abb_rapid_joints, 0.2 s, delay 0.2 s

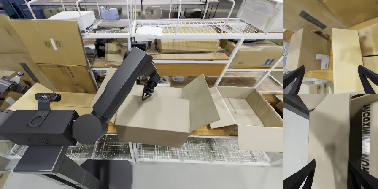R joints 51 146 9 -75 -21 70 -69, 330 -426 377, -38 49 -79, 88 -6 -46, 57. L joints 10 -63 13 119 33 -7 -87, 388 484 436, 68 43 -60, -6 -78 -63, 99. Camera -268 -427 1014, 70 2 -71, 2 -100 -1
T_ROB_R: MoveAbsJ [51.1,145.9,8.7,-74.8,-21.0,70.5,-68.8], vmax, fine, tool0;
T_ROB_R: g_MoveTo 57.2;
T_ROB_L: MoveAbsJ [10.1,-62.8,13.3,118.7,32.8,-7.1,-87.1], vmax, fine, tool0;
T_ROB_L: g_MoveTo 98.6;

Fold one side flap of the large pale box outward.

T_ROB_R: MoveAbsJ [51.1,145.5,8.9,-75.7,-20.8,70.4,-68.8], vmax, fine, tool0;
T_ROB_R: g_MoveTo 57.3;
T_ROB_L: g_MoveTo 100.0;
